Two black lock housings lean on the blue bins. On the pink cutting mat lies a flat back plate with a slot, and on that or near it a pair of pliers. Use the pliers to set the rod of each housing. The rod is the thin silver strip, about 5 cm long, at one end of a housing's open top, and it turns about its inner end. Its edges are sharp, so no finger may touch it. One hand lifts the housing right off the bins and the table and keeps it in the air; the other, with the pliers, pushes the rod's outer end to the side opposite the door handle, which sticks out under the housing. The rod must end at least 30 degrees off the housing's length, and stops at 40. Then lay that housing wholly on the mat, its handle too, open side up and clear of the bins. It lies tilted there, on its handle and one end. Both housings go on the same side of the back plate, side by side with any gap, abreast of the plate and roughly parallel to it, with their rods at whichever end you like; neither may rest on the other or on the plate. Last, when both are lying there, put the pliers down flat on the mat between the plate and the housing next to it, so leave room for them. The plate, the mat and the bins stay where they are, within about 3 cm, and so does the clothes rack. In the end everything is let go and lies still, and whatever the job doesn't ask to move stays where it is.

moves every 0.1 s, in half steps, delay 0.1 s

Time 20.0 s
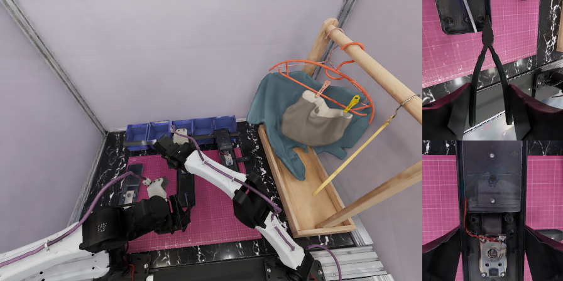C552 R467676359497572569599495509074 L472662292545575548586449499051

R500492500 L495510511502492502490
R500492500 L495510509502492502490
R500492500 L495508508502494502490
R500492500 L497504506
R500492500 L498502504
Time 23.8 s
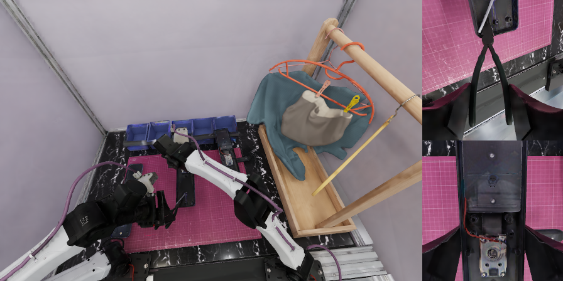C552 R467675359497572569600496509074 L459662294547579540587452492051

hold
hold
hold
hold
L502490498
L503484494
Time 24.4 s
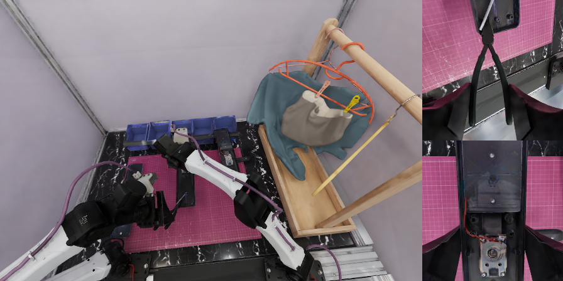C552 R467675359497572569600496509074 L459662294547579539587452492051

R498504498 L504460486
R498504496498500498490 L506440483
R492512477490500497490 L498422480500498500490
R488518460484502496490 L486416480496498500490
R481530436474502495490 L477440485494498503490
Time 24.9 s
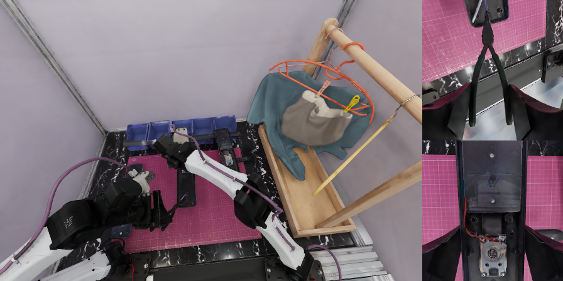C552 R468674359498573569599494510074 L458652291548579538587452489051

R467550414466502496490 L477462487491500505490
R464576407462502494490 L481484488491502505490
R467612400453502491490 L491494489494504503490
R483618420455502487490 L501496492496504500490
R492622423453504487490 L507496495
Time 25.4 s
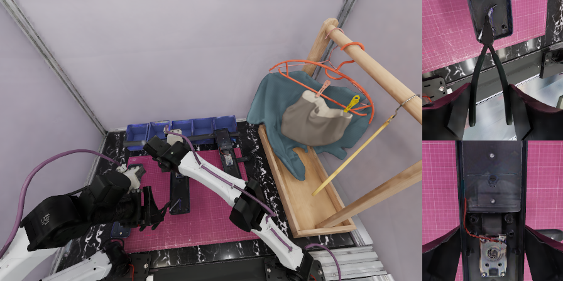C552 R462670349496577563599496511074 L454645289544582537589455493051

R501604438459506487490 L510494499501504494490
R500598444461506490490 L512492501501504494490
R501596452463506490490 L514492502503504494490
R501594456465504492490 L512492503503504494490
R507600456465504490490 L511494505503502494490
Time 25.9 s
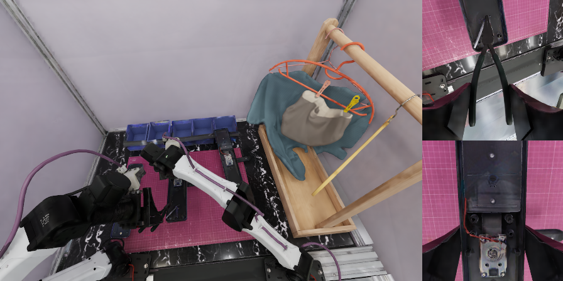C552 R460678344498584554599496511074 L453646288544582536589455493051

R513602457465504488490 L509494505
R513600459467504488490 L509494505
R514602461467504486490 L506496505
R514608461467504486490 L504498504
R514612461467504486490
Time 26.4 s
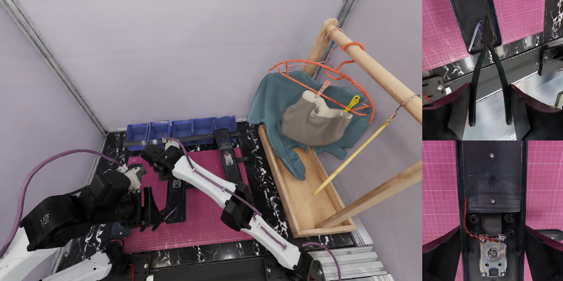C552 R459680342497586551599497511074 L455645289546581536588454492051

R514606461467504486490
R514600465469504489490
R512594467471506489490
R511588469471506489490
R513586469473506489490
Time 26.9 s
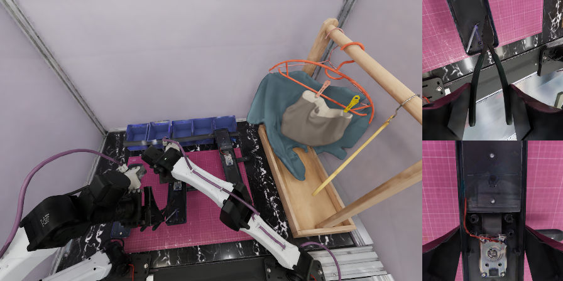C552 R459685342498588548599495512074 L455645289547581536588453492051

R516580468473506489490
R522574462471506489490
R520570464473506489490
R520570464473506489490
R522568466475504489490
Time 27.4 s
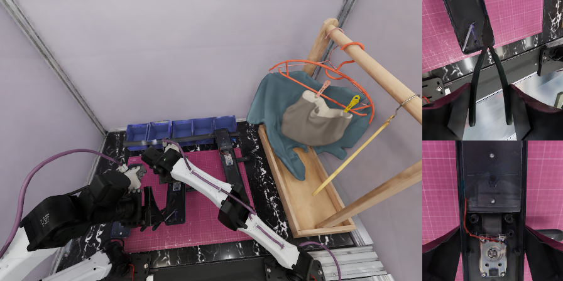C552 R458687342498588547599496511074 L455645289547581536588453492051

R521562470477502487490
R519544478483502490490
R509514491492500497490
R504498496
R504498496
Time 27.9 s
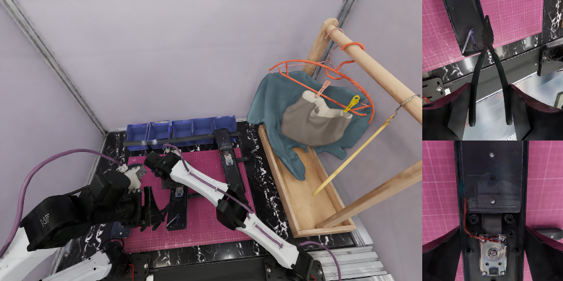C552 R461695338503592539599493510074 L455645289547581536588453492051

R504498496
R504498496498500500514
R504498496498500500513
R504498496498500500513
R500504496
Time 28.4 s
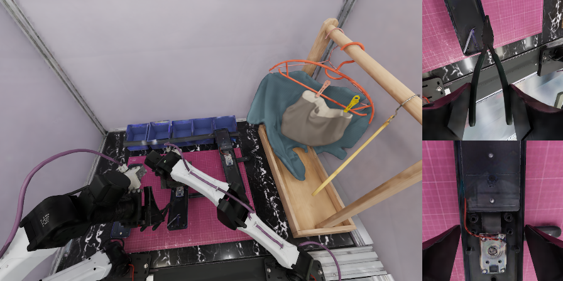C552 R461693338502592539599493509085 L455645289546581536588453492051

R499520492
R499528492494498495500
R499528492497498494500
R501520494499498494500
R501510494
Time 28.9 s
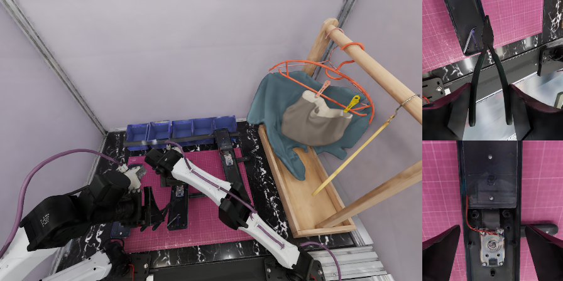C552 R461691339501592540599495509086 L455645289546581536588453492051

R504490496505498494500
R504466498509498495500
R528456505512498497500
R543438515516496502500
R563446529514496504500
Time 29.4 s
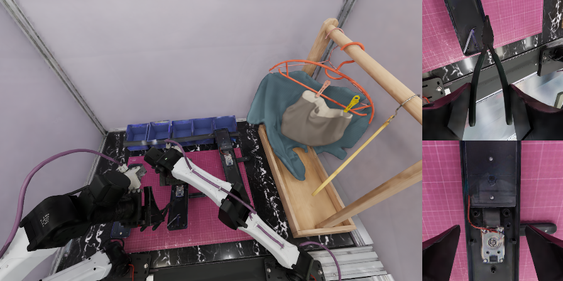C552 R462690338501592540599495509086 L455645289546581536588453492051

R567432552517494510500
R577442569515496510500
R578460577511496507500
R569472570508492505500
R562480561504488504500
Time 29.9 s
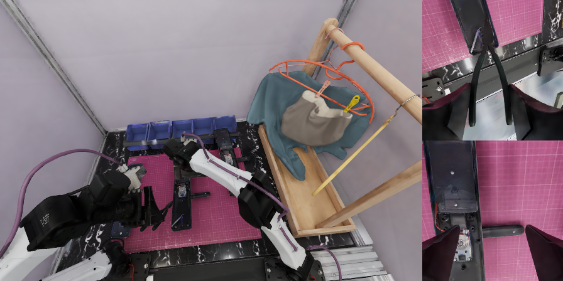C552 R478683345500590543600496509086 L455645289546581536588453492051

R544482541504488502500
R548478542504488504500
R551472544504490504500
R563470549504490504500
R553470546504492504500
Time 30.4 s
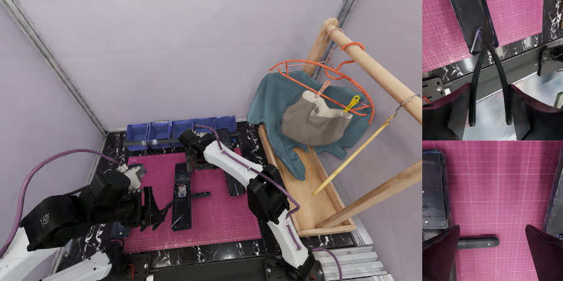C552 R489684353499591541599495512086 L455645289546581536588453492051

R557472547504490502500
R557474545504490502500
R561476545504488502500
R554474540504490502500
R550474538504490502500
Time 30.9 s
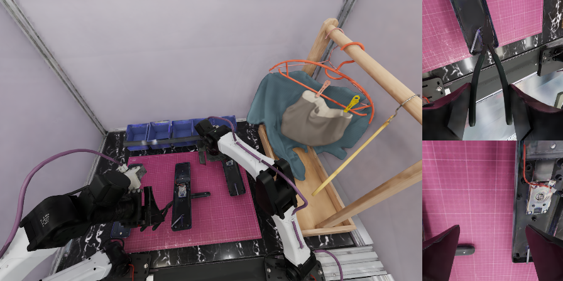C552 R502683362499592539599495513086 L455645289546581536588453492051

R537474532504490502500
R529474529504490502500
R527472529506492503500
R523472527506494503500
R520476522504494502500
